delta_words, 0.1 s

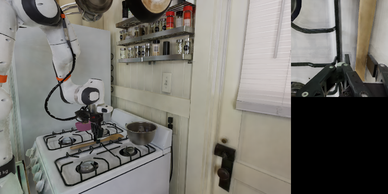R -267 402 866, -1 100 -1, -59 0 80, 34. Camera 451, 0 17 99, 100 -2 0

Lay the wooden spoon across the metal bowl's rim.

R right 2 down 7 away 8 cw 1 tipright 1 close 34
